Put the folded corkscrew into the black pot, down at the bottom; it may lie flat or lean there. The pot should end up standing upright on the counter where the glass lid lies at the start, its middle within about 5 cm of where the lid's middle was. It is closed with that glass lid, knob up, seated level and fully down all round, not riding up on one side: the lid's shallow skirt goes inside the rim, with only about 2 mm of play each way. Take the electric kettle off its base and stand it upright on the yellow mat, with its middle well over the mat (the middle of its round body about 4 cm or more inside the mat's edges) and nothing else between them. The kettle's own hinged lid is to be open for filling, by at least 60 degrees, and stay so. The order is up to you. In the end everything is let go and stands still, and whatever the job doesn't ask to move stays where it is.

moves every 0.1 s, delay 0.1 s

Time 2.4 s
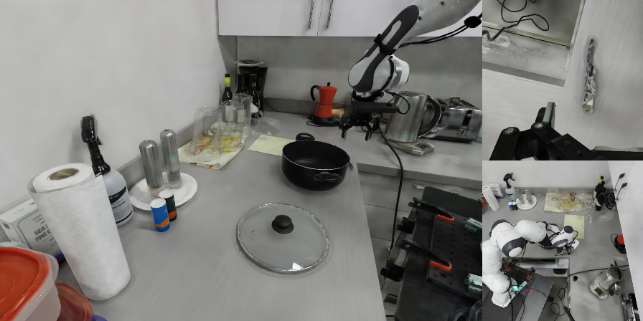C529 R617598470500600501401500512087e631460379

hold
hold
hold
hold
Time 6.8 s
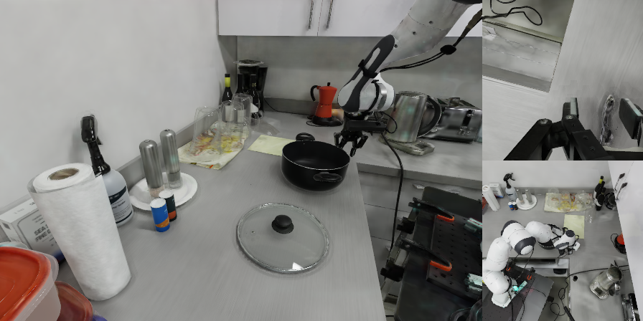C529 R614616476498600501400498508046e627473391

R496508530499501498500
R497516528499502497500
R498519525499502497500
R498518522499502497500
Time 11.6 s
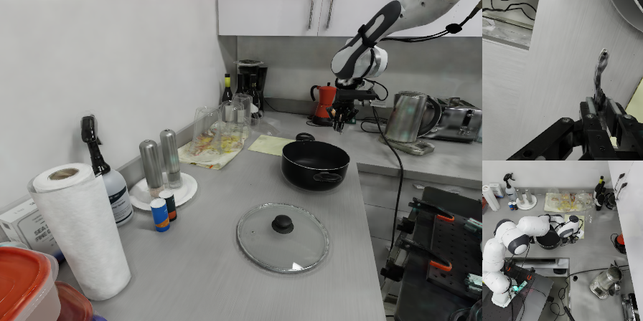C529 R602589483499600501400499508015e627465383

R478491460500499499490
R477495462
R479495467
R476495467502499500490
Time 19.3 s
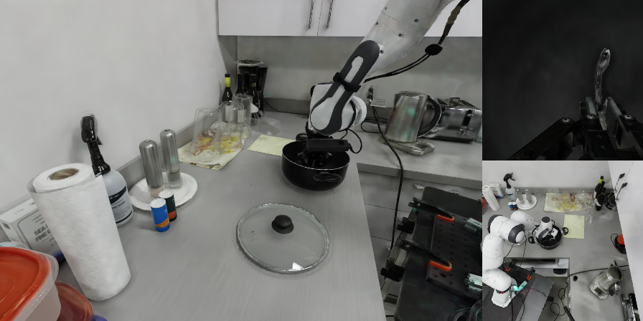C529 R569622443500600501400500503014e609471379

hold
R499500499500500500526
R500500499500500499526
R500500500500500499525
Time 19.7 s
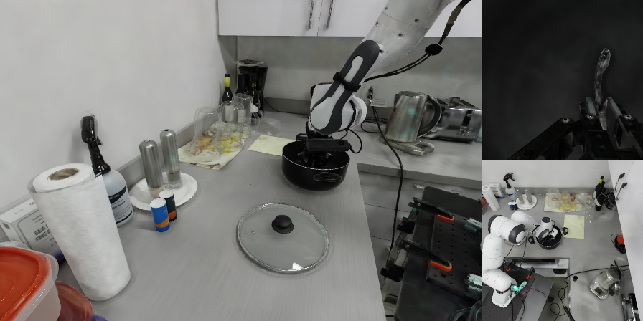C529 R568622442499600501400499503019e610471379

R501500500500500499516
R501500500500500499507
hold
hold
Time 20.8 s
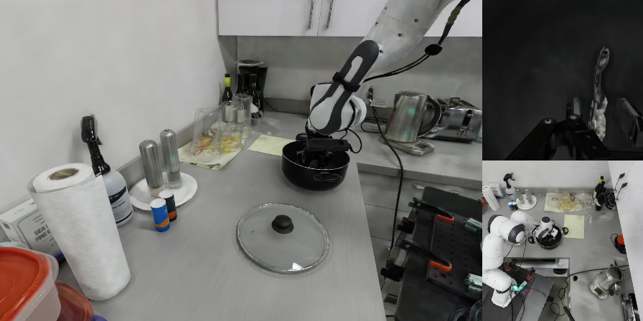C529 R568622443499600501400499503040e609471378

R500476497
R498463494
R497446490
R497433487
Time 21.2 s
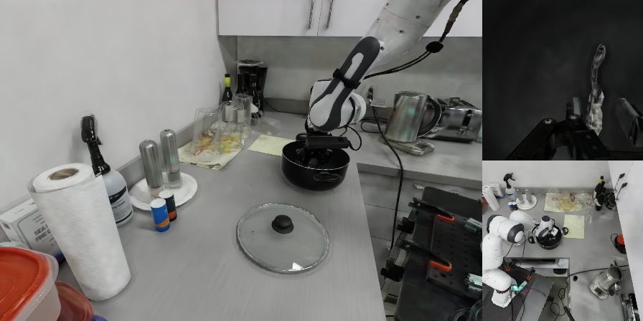C529 R567618443500600501400500503040e610469376

R498425482500500500505
R500423477500500500505
R498431465500500500507
R495440455
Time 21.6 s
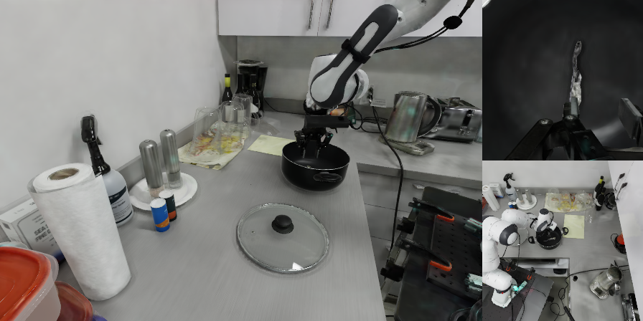C529 R564602442499600501400499503045e615461370

R491459447499500500509
R489475444499500499507
R491487449500500499505
R490494451500500499506
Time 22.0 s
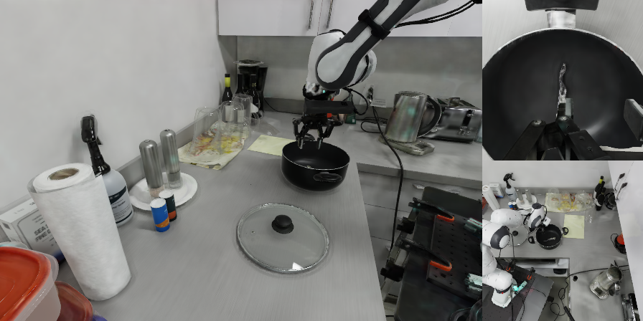C529 R558587430499600501400499502055e621453359

R489497452500500500506
R489497456501500500506
R487497456501500500507
R486497455502500501505
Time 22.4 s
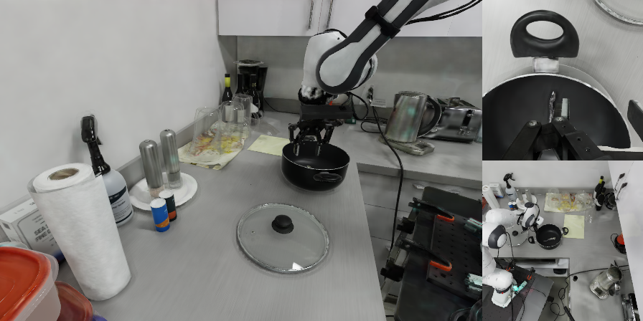C529 R552588417501600499400501502061e622451355

R486497458
R486499458
R485501458
R486502461
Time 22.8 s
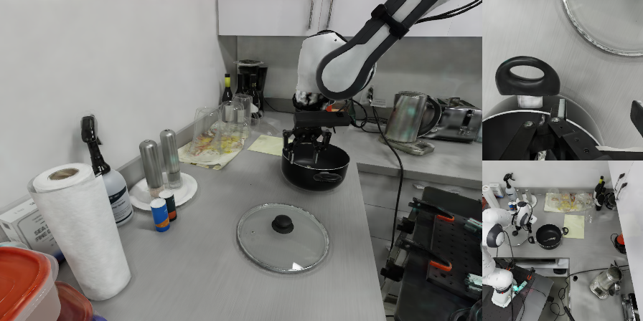C529 R546589405501600499400501502066e621451352

R485504460
R484506459
R485507462
R484510461
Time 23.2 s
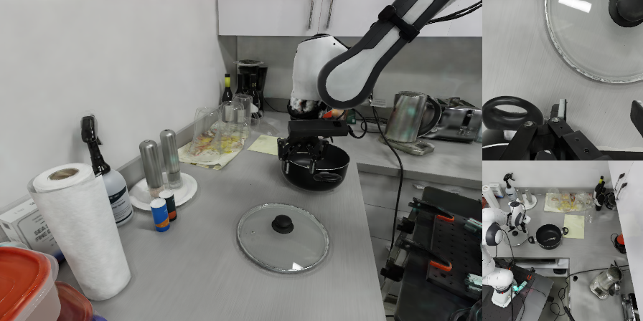C529 R541590393501600499400501502066e619451350

R482513461
R483514464
R483514467
R485513471
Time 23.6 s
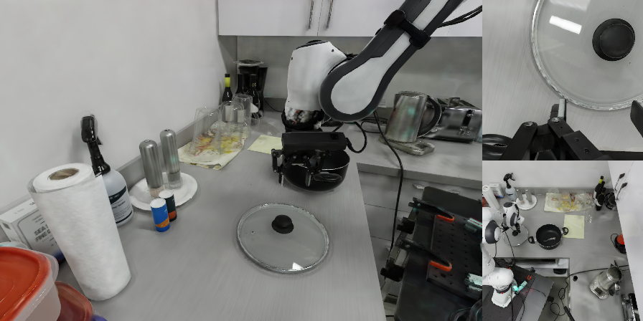C529 R536593381501600500400501502066e616452347

R486511476
R487509481
R488507485
R490504490
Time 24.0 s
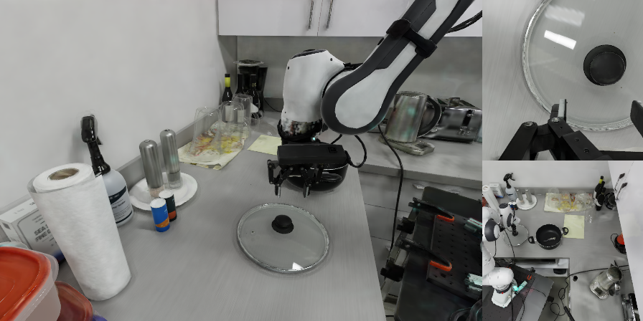C529 R533597373501600500400501502066e613453346

R490504492
R490503493
R490503492
R490504491
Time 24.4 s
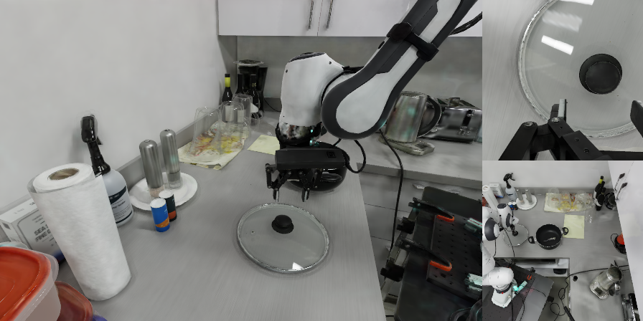C529 R531598371501600500400501503066e612453346

R490504491
R490504492
R492503495
R493502497
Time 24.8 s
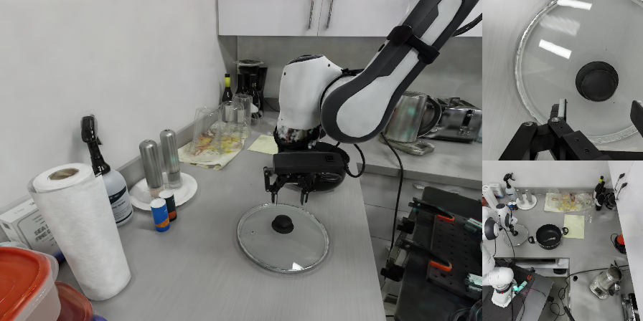C529 R530598368501600500400501503066e611454345

R494501499
R494500499
R494500499
R496500499
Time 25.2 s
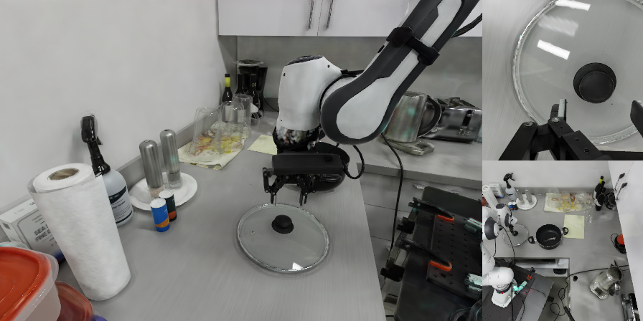C529 R529599368501600501400501503066e611454345

R498501500
hold
hold
hold
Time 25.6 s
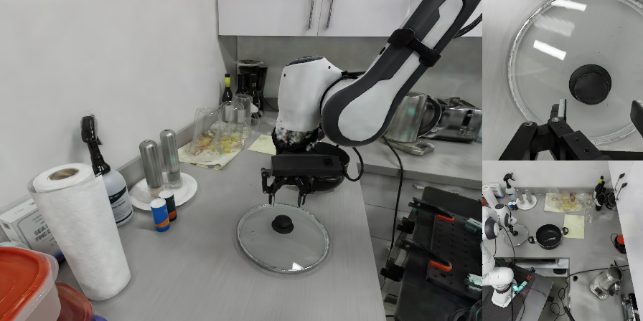C529 R528599367500600501400500502066e610454345

hold
hold
hold
hold
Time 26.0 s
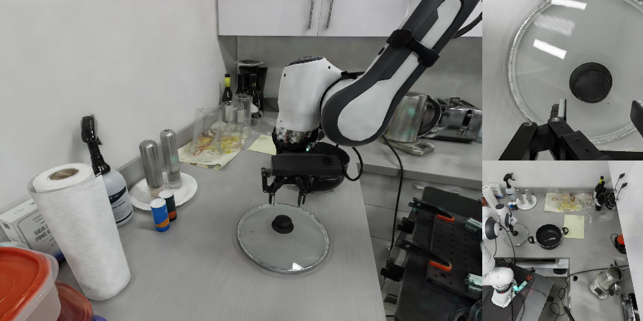C529 R528599368500600501400500503066e610454346

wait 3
R500511500
R499521500
R499522500
R499525500
R499524501
R498521502
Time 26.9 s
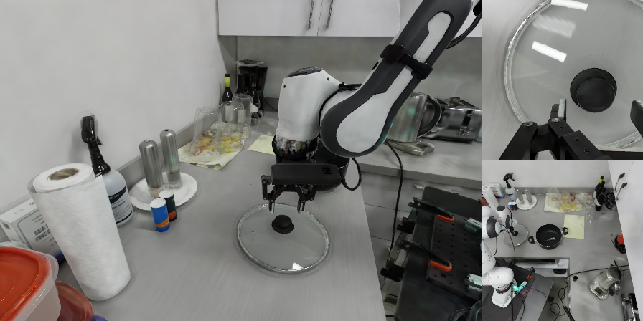C529 R529605367499600501400499502066e607457347

R497519503
R496515503
R496511504
R496510504
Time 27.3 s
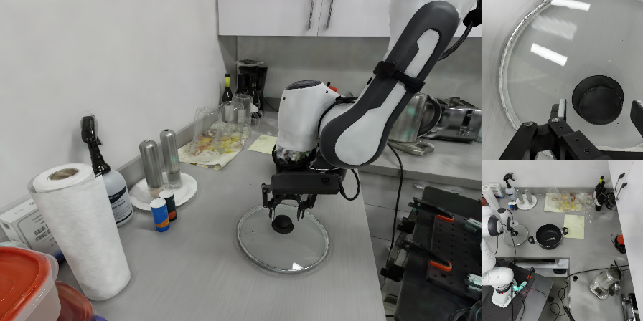C529 R529610367499600501400499502066e603459348

R496510504
R497510504
R497511505
R497508505
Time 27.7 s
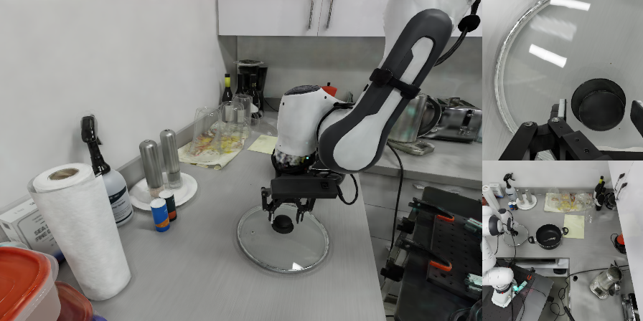C529 R529613367499600500400499502066e602461348

R497505505
R497503505
R497501505
R498501504
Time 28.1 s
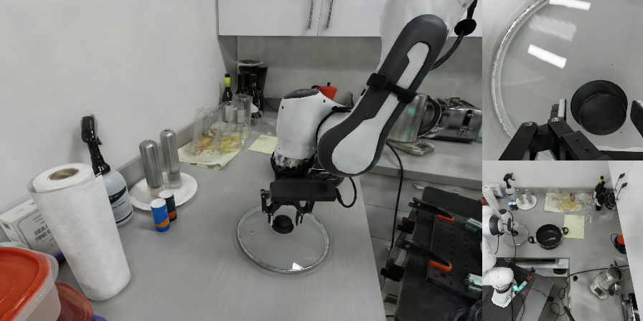C529 R528614367499600500400499502066e600462349

R499501503
hold
hold
hold
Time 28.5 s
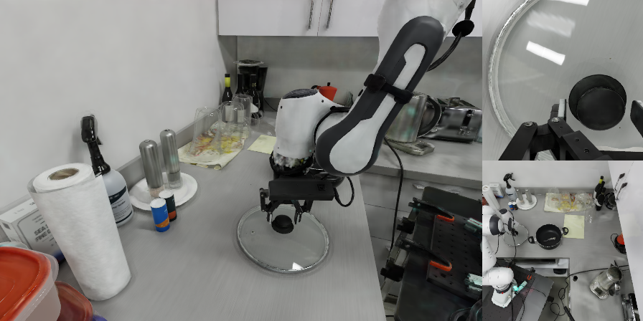C529 R528614368499600501400499503066e600462349

R500500498
hold
hold
hold
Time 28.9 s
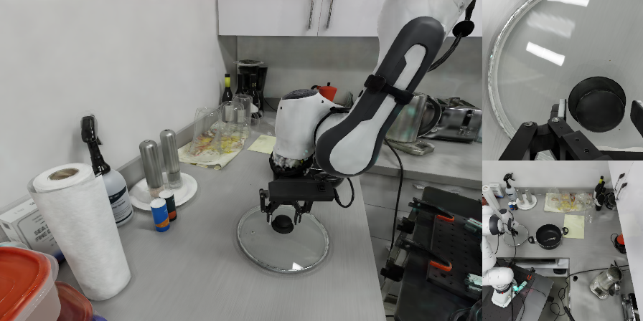C529 R528614368499600501400499502066e600462349

hold
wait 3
R500499500499500500460
R500499500499500500460
R500499500499500500460
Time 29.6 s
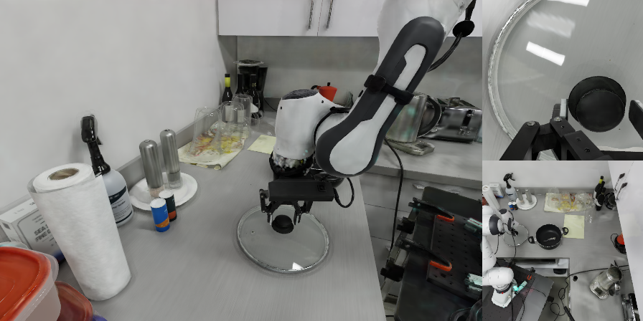C529 R528614368499600501400499502058e600462349

R500500500499500500460
R500500500499500500460
R500500500499500500460
R500500500499500500460
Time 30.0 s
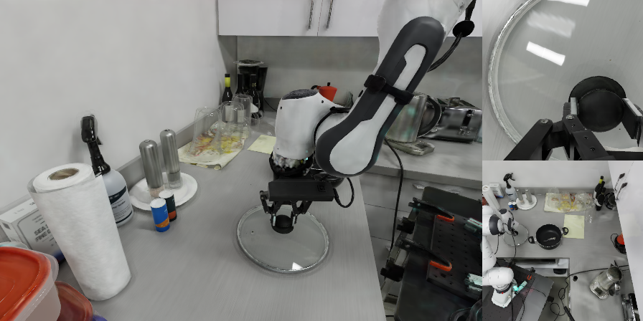C529 R528614368499600501400499502045e600462349

hold
R500500499
R500500499
hold
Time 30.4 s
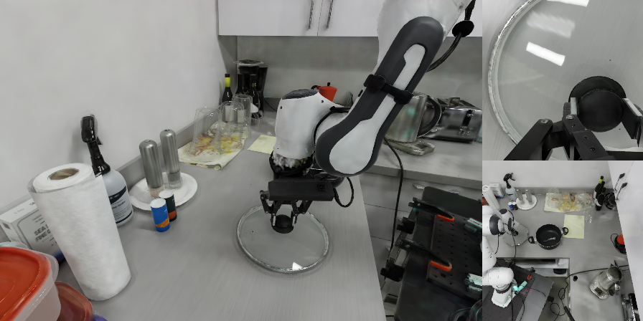C529 R528614368499600501400499503045e600462349

R501483500
R501466500
R502445502
R503427504
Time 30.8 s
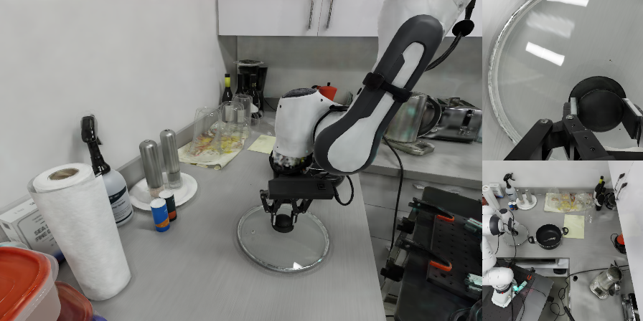C529 R528613369500600500400500503045e601461349

R504414505
R506430503
R509430502
R516437510
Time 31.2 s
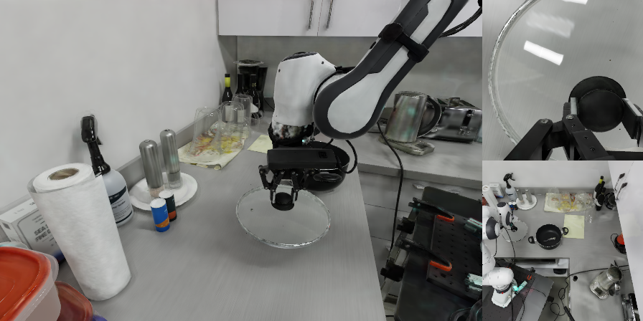C529 R527595371500600500400500503045e611454346

R522438519
R527451530
R531465537
R531478536
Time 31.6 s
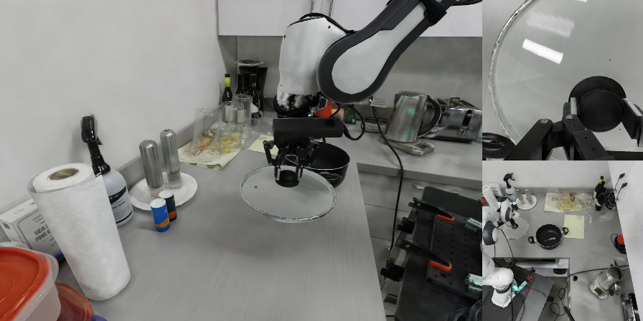C529 R529583376500600500400500502045e620450345

R532487536
R530491536
R527490533
R526489535
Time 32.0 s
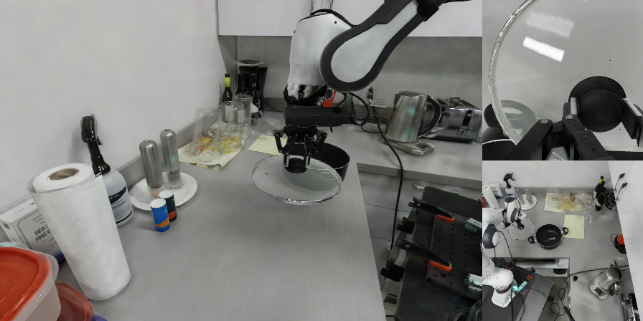C529 R538581390501600500400501502045e624448347

R526489536
R524489534
R524489536
R524490537
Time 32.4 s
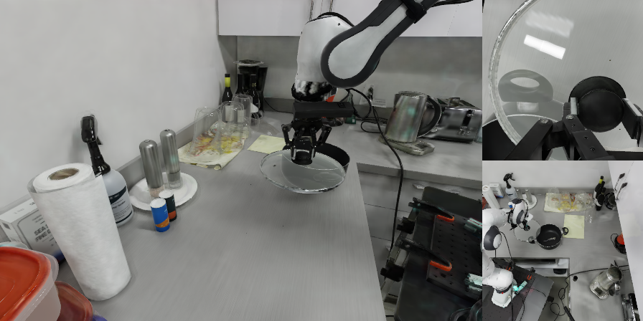C529 R545581401501600500400501502045e625448349

R522490536
R521490538
R520491540
R517491539
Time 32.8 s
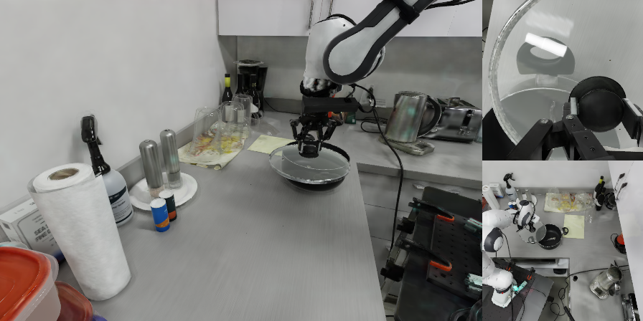C529 R553581412501600499400501502045e627448351

R516493542
R516494544
R515495542
R514497541
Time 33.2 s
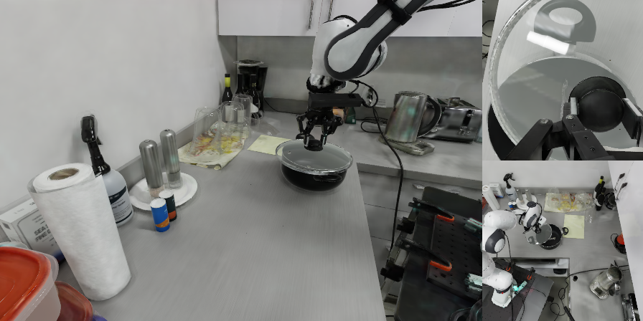C529 R560581424500600499400500502045e627449354

R513499537
R510499533
R508499528
R504497523
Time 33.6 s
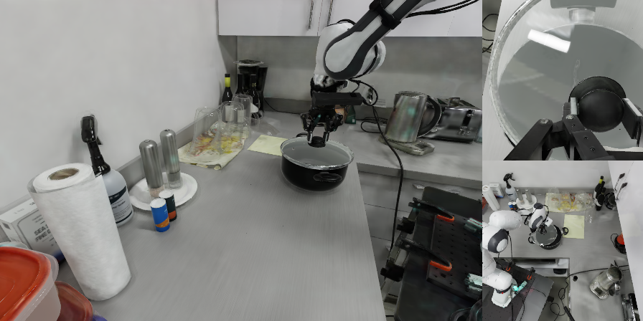C529 R565583434500600499400500502045e626451358

R502497519
R501496517
R501496515
R501496515
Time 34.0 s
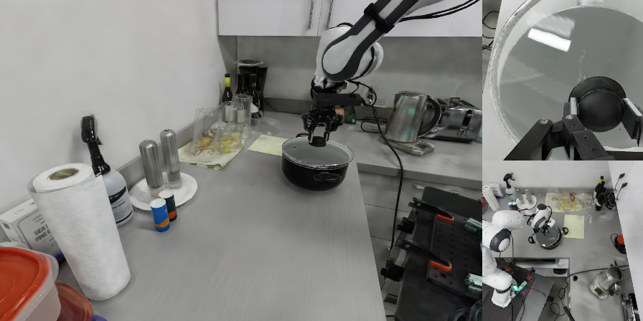C529 R567584438500600499400500502045e625452361

R501496515
R501496515
R501495514
R500494511
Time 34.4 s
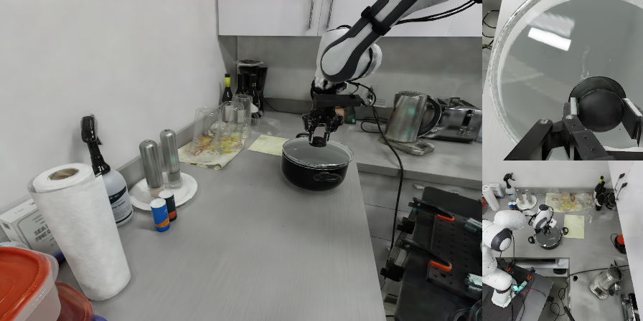C529 R568586440500600499400500502045e624453362

R498493509
R497492508
R497491507
R497491507
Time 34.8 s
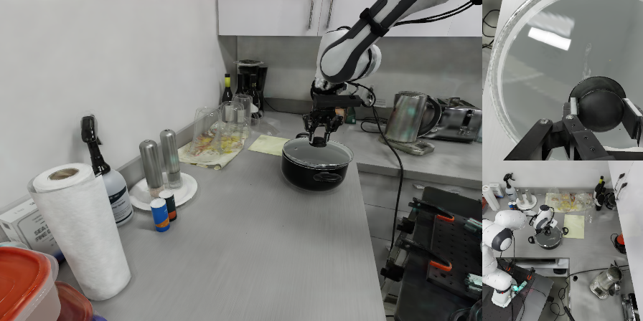C529 R569586441500600499400500502045e624453363

R497492506
R498494503
R499496500
R499498498
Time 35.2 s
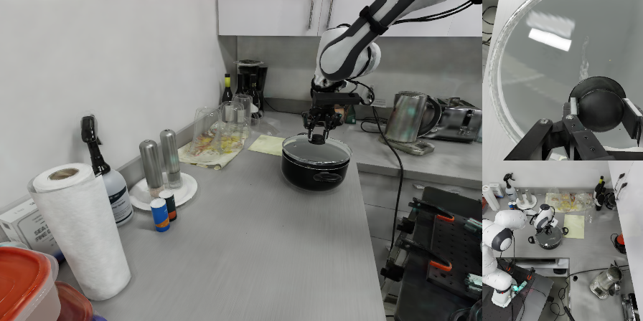C529 R568585443500600500400500503045e624453363

R500498497
R501499498
R501499498
R502499498
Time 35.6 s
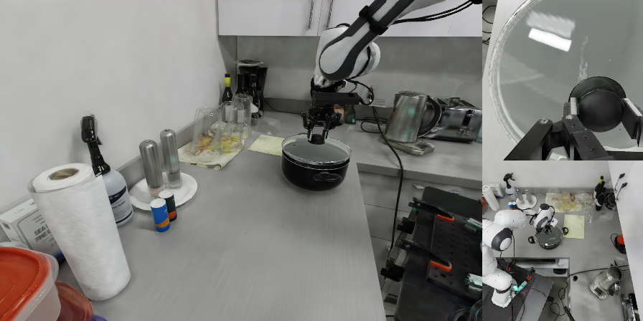C529 R568584443500600500400500502045e623453363

R502499498
R501502499
R501505499
R501506499
R501509499
R501511500
R501513500
R500514501
R500515501
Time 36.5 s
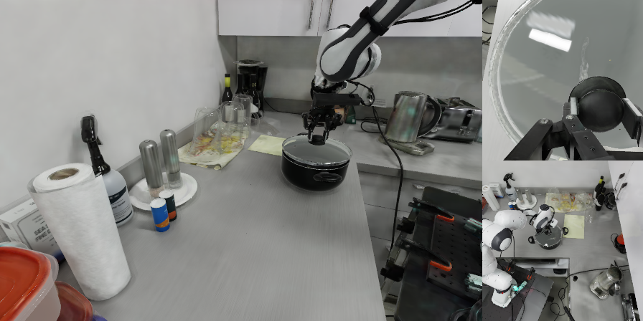C529 R568585443499600500400499503045e623453363

R499516502
R499517502
R499517502
R499515502
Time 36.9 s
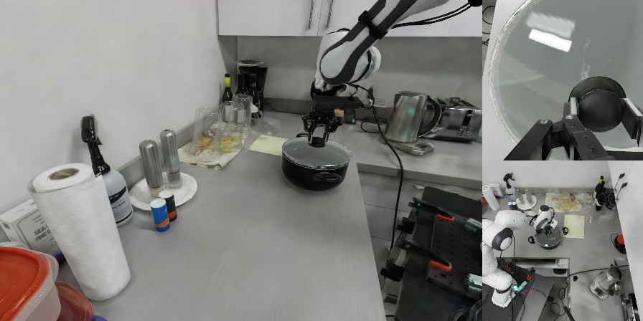C529 R569587443499600500400499503045e623454363

R498512502
R498509502
R498508502
R498507502
